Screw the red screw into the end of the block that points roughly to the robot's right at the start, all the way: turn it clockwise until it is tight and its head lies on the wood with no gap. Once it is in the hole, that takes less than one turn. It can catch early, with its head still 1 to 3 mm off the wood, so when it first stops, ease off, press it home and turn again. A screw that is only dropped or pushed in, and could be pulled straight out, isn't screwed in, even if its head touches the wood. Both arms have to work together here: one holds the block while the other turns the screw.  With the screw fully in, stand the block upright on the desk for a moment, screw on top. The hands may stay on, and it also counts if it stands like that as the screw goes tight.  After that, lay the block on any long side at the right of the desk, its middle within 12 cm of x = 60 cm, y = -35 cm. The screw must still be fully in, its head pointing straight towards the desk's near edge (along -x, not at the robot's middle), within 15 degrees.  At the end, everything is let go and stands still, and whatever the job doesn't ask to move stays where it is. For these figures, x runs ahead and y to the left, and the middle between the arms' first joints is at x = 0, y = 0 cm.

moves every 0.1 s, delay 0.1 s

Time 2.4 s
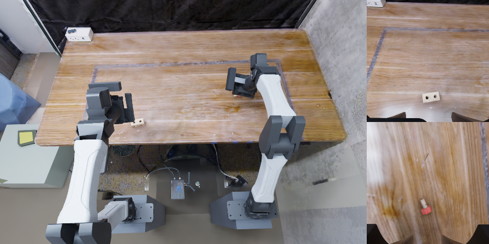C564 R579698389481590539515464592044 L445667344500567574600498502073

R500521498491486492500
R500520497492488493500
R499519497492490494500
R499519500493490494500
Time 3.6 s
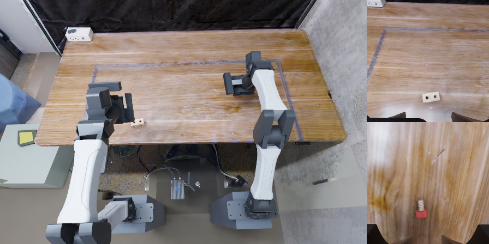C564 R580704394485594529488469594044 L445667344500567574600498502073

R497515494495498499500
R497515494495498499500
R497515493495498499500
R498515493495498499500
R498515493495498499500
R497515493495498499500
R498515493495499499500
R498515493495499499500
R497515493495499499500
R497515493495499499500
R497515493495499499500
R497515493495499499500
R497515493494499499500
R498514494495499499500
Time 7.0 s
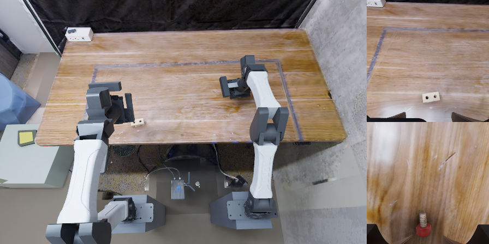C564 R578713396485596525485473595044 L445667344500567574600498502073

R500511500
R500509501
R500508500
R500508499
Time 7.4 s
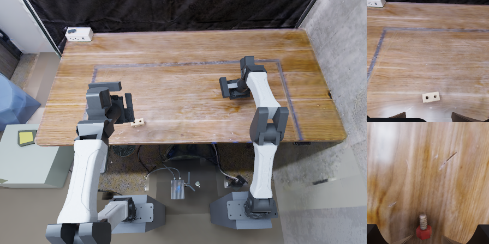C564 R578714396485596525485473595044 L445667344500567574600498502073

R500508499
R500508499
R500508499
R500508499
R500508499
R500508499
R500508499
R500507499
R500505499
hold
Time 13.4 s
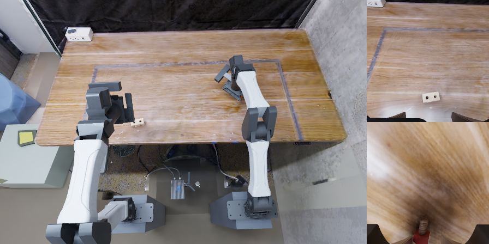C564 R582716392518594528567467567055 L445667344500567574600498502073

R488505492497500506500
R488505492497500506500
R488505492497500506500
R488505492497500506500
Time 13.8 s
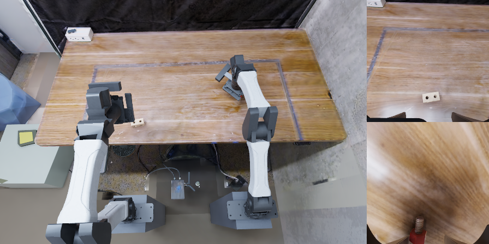C564 R581716392518594528567467567053 L445667344500567574600498502073

R488505492497500506500
R488490491499500509500 L500505502497505503500
R487475489501499512500 L501510504495510505500
R486469488501499513500 L502512504494512506500
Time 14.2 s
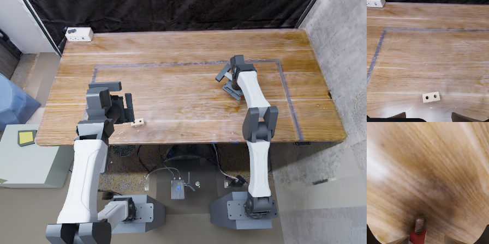C564 R581717392517595528567468567053 L445668344500567574600499501073

R489456489505498515500 L502517505491516507500
R494443492510499516500 L502519504489519509500
R499443494513499517500 L502521505488522510500
R504446499516499518500 L502523503487523510500
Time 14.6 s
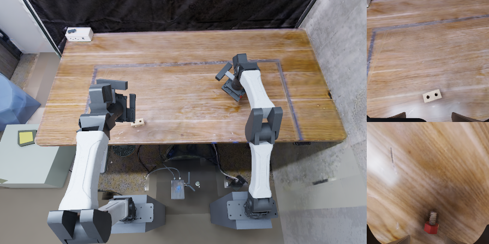C564 R577709387501596529570479569053 L446672348506573568599506484073

R504456502518498518500 L502524501486524511500
R502465503517496519500 L501523501486524511500
R499472505518495519500 L501523501486524511500
R499474508519495519500 L502523501486524511500
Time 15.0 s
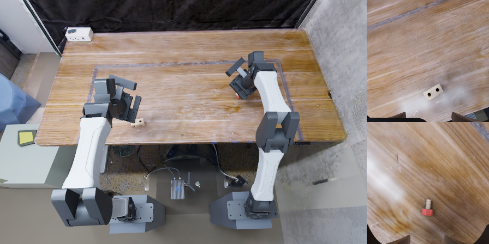C564 R579703385487592538573483566053 L446678349511581558593512465073

R499475508520495518500 L502523500486525511500
R500475509521495518500 L503523500486525511500
R500474510522495518500 L503523500486525510500
R500473511522495518500 L503524500486525510500
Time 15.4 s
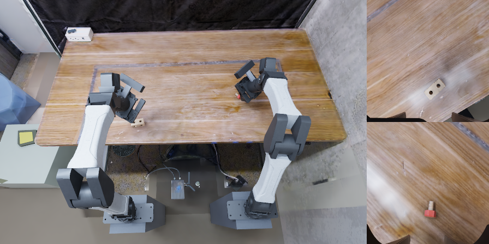C564 R580704384468582548575491566053 L446685352514589543580515442073

R500473511522496518500 L502524499486525510500
R500474511522496518500 L502524499486525511500
R500477509522496518500 L502523499486525511500
R500479509522496518500 L501522500486525512500
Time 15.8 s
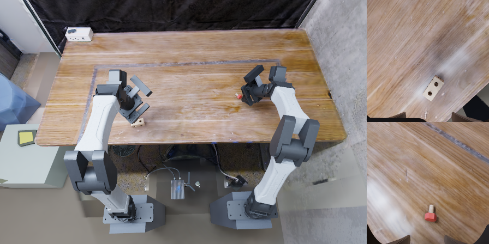C564 R580706384455570556575496567053 L447690353515594531566514426073

R501480508522496518500 L499522500486524512500
R501480509522496518500 L498523500486524512500
R502481509522496517500 L497523500486524512500
R502483509522497517500 L497523500486523512500
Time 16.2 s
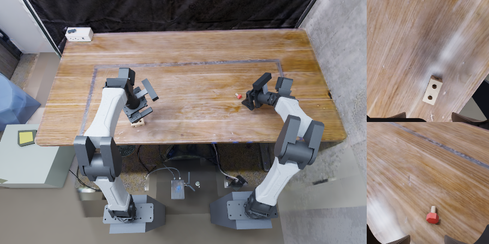C564 R581709383442552563574501567053 L447696355511598517546510412073

R501482509517497512500 L497516498489518510500
R501487509514497510500 L497512497491514508500
R501491509511497508500 L497509496492511506500
R501498505508498508500 L497508498493509505500
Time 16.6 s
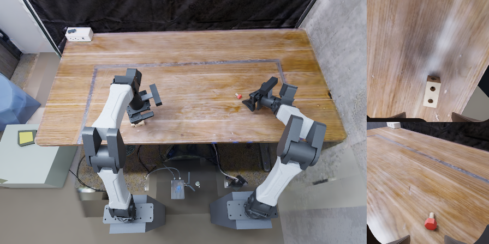C564 R581708385435534568572499569053 L447701356506600507530505405073

R502503501505499507500 L498510499493508505500
R503503501505499507500 L498510498493508505500
R504500501505499506500 L499510498494508505500
R504500502505499506500 L499510498494508504500
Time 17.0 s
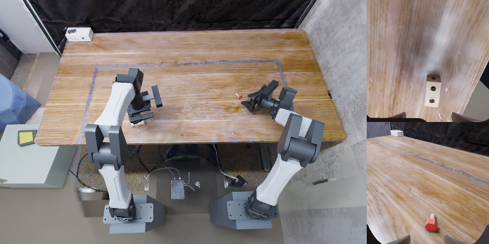C564 R581711385433529568572501570053 L447702357503600503524503403073

R504498501504499505500 L499508498495506504500
R503496501503500503500 L499507498495504503500
R503494501502500502500 L499506497496503502500
R503494501 L499505497496502502500
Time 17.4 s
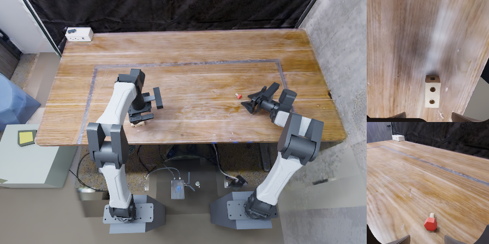C564 R581712385432524569571501570053 L447703357501600501520501402073

R503494501 L500505497496502502500
R503495500 L500505497497502502500
R503495500 L500505498497502502500
R503496499 L500506498497502502500
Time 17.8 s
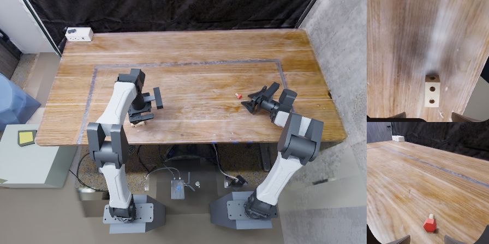C564 R581712385432524569571500570053 L447703357501600501519501402073

R503496499 L500506498497502501500
R503496500 L500506498497502501500
R503496499 L500506498497502501500
R503496499 L500506498497501501500
R503496500 L500506498497501501500
R503496499 L500505498497501501500
R503496499 L500505498497501501500
R503496499 L500504498497501501500
R503496499 L500504498
R503496499 L500503498
R503496500 L500503498
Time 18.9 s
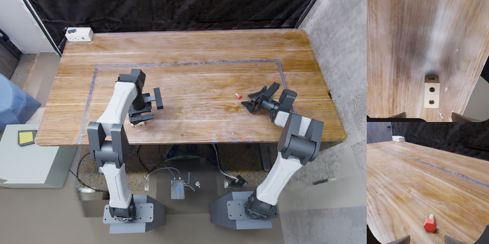C564 R581712385432524569571501570053 L447704357501600500519500402073

R502496500 L500503498
R501497501 L500503498
R500497501 L500503499
R500497501 L500503499
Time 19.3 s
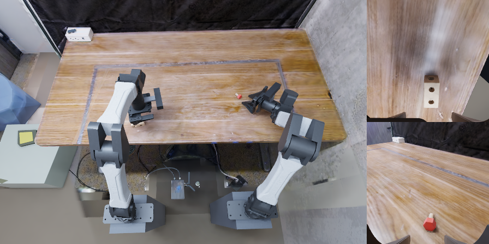C564 R581712385432523569571502570053 L447704356501600499519499402073

R500497501 L500503499
R500497501 L500502499
R501497501 L500502499
R496504508501507500500 L498513497
R492510513501513500500 L497523496
R492511513500513500500 L497524495
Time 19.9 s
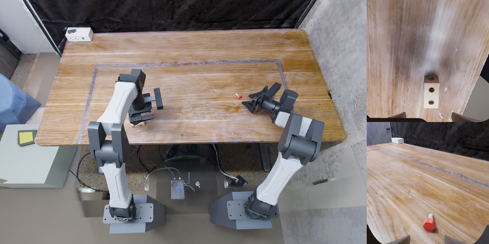C564 R582712385433523571573502568053 L447705356501600499519499402073

R491512516500512500500 L497524496
R494509518501512499500 L497520501
R498507515501511498500 L498518503
R497508514501508499500 L498518502
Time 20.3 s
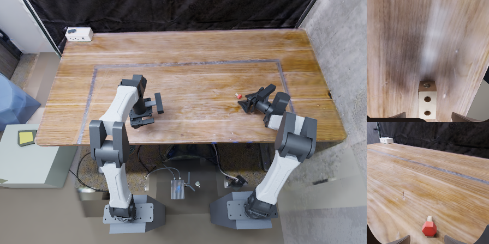C564 R578716389441523578580503560053 L446711355500600497518497402073

R497507513500506499500 L498517501
R497507512500504499500 L498518500
R497504511500503499500 L498516499
R498501510 L498515499
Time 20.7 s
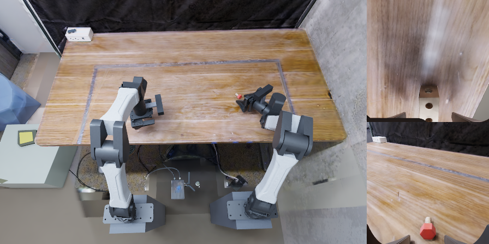C564 R577717390444523580582503557053 L446714355501600499518499402073

R498501508 L498516499
R498501507 L498517497
R498501507 L498515497
R498501507 L498512497
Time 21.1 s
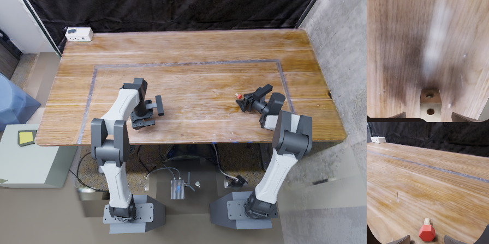C564 R577718391444523580582503557053 L446717355501600499518499402073

R498501507 L498509498
R498501507 L498508498
R498501506 L498508497
R498501506 L498507497
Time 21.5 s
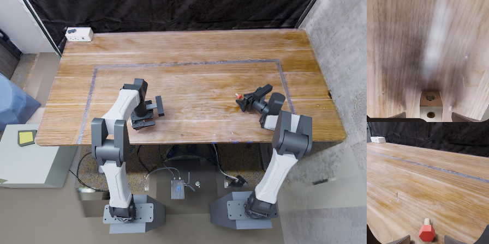C564 R577717391445523580583502556053 L446717356501600499518499402073

R498501505 L498506497
R499501504 L498505497
R499501504 L498505497
R499500504 L498505497
R499501504 L498505497
R499501503 L498505497
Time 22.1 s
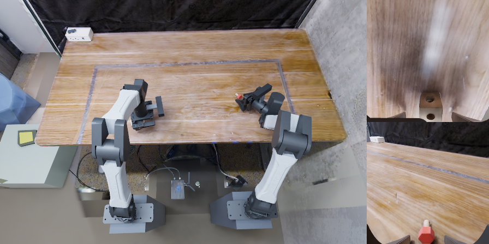C564 R577718392445523580583502556053 L446718355500600499518499402073

R499501502 L499503498
R499501502
R499501502
R499501502
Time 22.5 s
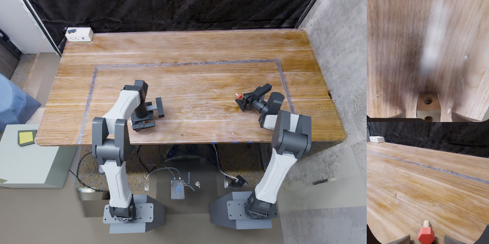C564 R577718392445523580583502556053 L446719355500600498518498402073

R499500502
R500501502
hold
hold
hold
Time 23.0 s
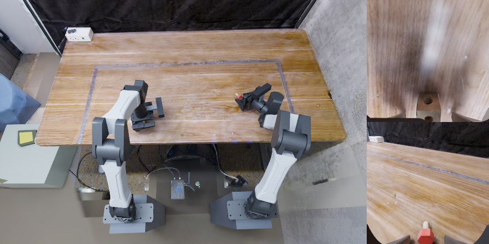C564 R577718392445523581583501556053 L446719355500600498518498402073

hold
R500501500499500500488 L499498500500500500477
R500501500499500500488 L499497500500500500477
R499501499499500500460 L499497500500500500460
R499501499499500500465 L499497500500500500460
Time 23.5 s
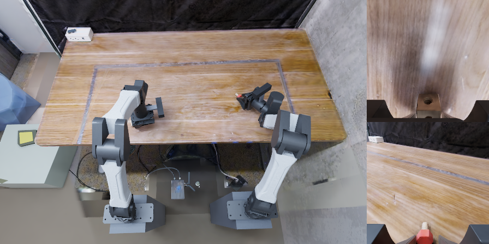C564 R577717393446523581583501556030 L446719355500600498518498402037

R499501498499500500470 L499497500500500500463
R499501498499500500480 L500497500500500500474
R499501498499500500480 L500497500500500500474
R499501498499500500480 L500497500500500500474
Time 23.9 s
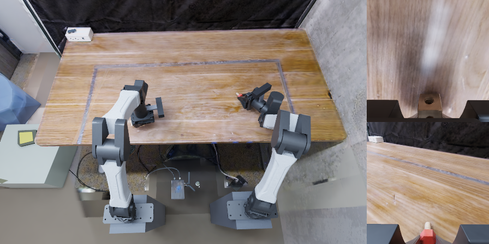C564 R577717393446523581583501556021 L446719355500600498518498402027

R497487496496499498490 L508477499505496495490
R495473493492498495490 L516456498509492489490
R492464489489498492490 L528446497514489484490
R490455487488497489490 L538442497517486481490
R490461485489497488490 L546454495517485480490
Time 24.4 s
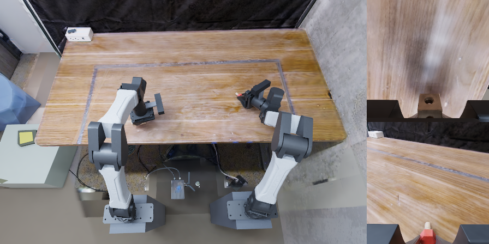C564 R574711391446533577582503557021 L450707355508599509525507403027

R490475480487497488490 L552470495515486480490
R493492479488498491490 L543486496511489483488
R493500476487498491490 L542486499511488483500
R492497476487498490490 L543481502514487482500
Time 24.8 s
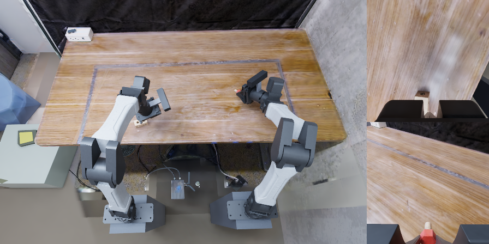C564 R571705389447543573581500559021 L461702353519596520535513407000

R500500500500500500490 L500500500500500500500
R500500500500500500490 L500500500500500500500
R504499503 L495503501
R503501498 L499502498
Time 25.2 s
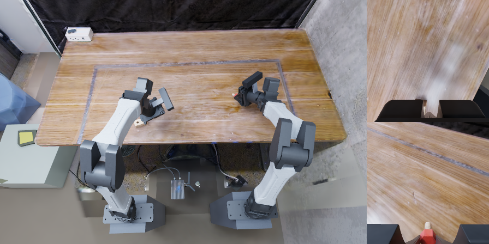C564 R569707386448550569580502559021 L465702353522594525539515409000

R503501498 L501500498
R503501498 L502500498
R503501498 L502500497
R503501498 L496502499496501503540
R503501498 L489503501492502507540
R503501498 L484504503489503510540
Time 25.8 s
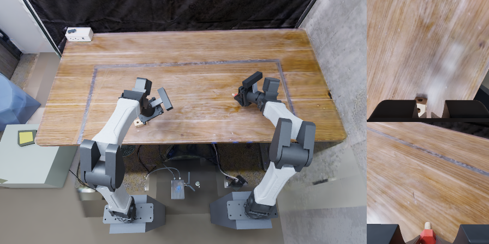C564 R569707386448550569580502559021 L464702353521595523539513409018

R503501498 L480503504488503511540
R502501498 L479502500488503511528
R501501498 L480501497489503510518
L484500496490503509500
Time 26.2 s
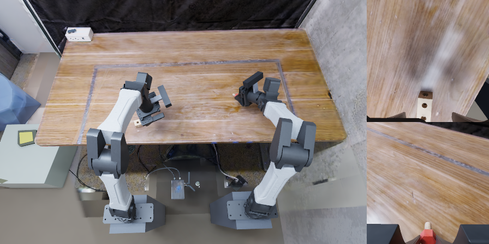C564 R570707386448550569581502559021 L458704355511599511535506407074

R499501498 L489500495493503507500
R499501498 L491499497494502506500
R499501498 L491499498494502505500
L490499501494502505500
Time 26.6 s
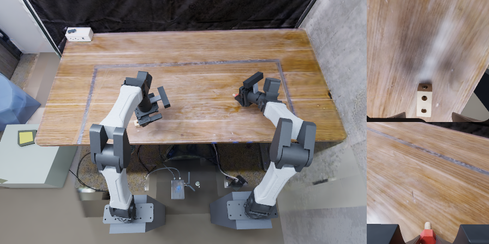C564 R570708386448550569581503559021 L455704354505600503533501406074

L489500502494502506500
R500498501 L491500500495501505500
R500498501 L494499499497501503500
R500498501 L497498498
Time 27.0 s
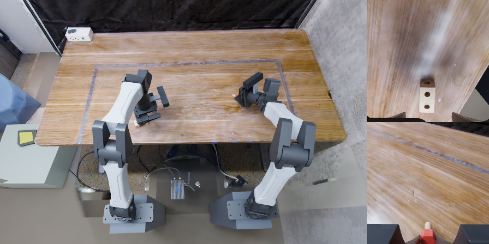C564 R570708385448550569581503559021 L452705355501600498532498405074

R500498501 L499498500
R500498501 L499498501
R500498501 L500498501
R500498501 L500498501
R500498501 L500498501
R501498501 L500498501
L500498501
L500498501
L500498502
L500498502
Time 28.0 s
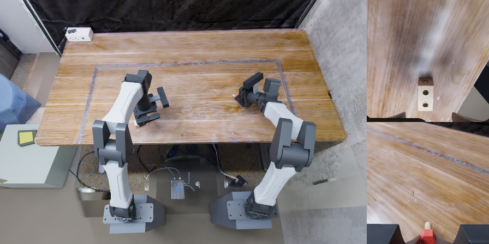C564 R570708385448550569581503559021 L452705354501600497531497405074

hold
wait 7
L497511501500501501500
L494520501
L494522501
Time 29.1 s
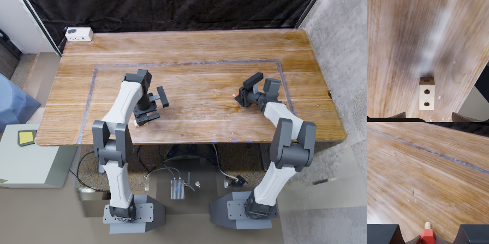C564 R570708385448550569581503559021 L452705355500600498531498405074

L495525500
L498524502500501500500
L500521502
L500520501
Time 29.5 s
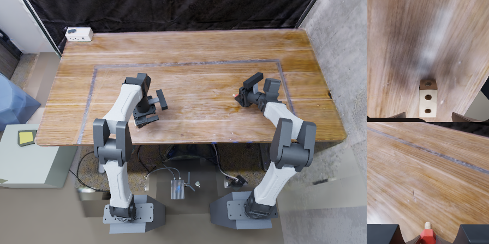C564 R570708385448550569581503559021 L450711355500600497531497405074

L500518501
L500517500
L500514500
L500514499
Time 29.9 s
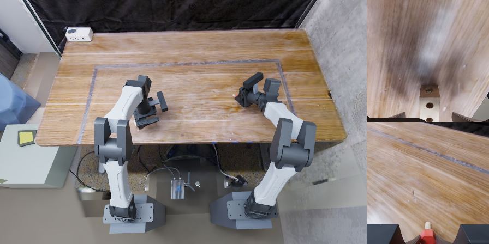C564 R570708385448550569581503559021 L450714355500600498530498405074

L500514499
L500515498
L500514497
L500511498
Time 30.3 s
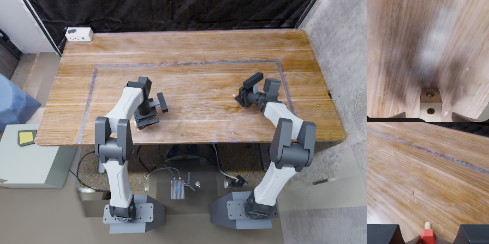C564 R570708385448550569581503559020 L450717355500600498530498405074

L500508498
L500507498
L500506498
L500506497
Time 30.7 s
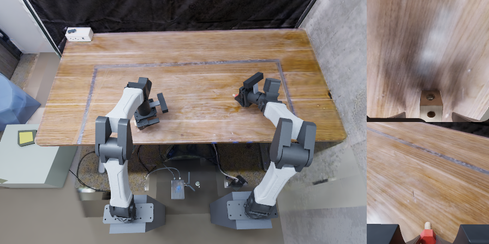C564 R570708386448550569581503559020 L450717356500600498530498405074

L500506497
L500506497
L500506497
L500506497
L500506497
L500504498
L500502499
hold
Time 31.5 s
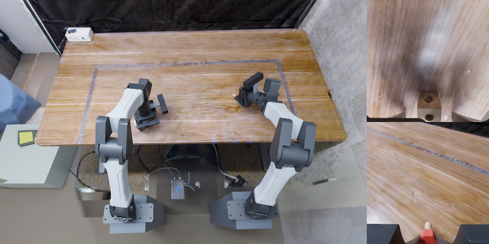C564 R570708386448550569581503559020 L450719355500600498530498405074

hold
L500501500500500500460
L500501500500500500460
L501501500500500500460
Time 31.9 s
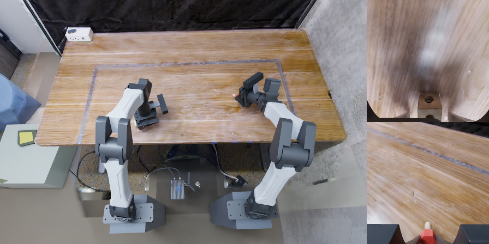C564 R570708386448550569581503559020 L450719355500600498530498405050

L501501499500500500461
L500501499500500500473
L501501499499500500474
L501500499499500500474
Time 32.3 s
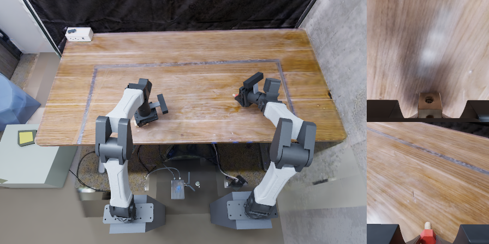C564 R570708386448550569581503559020 L450719355500600498530498405027

L501500499499500500474
R498497498498500498490 L506487498503498497490
R497493496496499496490 L511472498506496493490
R496491494494499495490 L516460497509494490490
R495491489491499493490 L526451497513491487490
R490492485489498492490 L534448497516489484490
R489497484489498493490 L530460497513490486490
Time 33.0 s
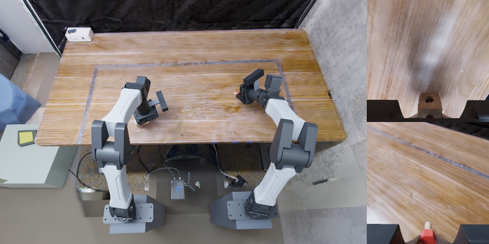C564 R570704386449553568580500560020 L453711355506600505535503406027

R488501480488499493490 L538470497514490485490
R489503476486499492490 L543476498514489484490
R491505479488500493490 L537481497512491486490
R490501479488499493490 L541474501515490485490
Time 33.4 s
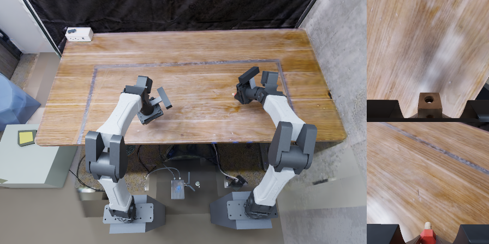C564 R567702383452562561579500562020 L463705352516597518544509411027

R490499478488499492490 L543470504517488483490
R492499481489499493490 L535473504515490485490
R490498479489499492490 L541473503516490483490
R489498477488499491490 L545475503517488482490
